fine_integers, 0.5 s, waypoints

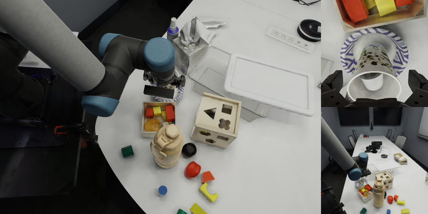R 491 56 137, 8 32 -94, -97 26 0, 85. Camera 446 -373 791, 3 45 -89, 100 -7 0
49121,5569,13695,-17367,22705,3014,8489

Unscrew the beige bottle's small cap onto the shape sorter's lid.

51160,-10393,25214,-20951,21901,616,8500
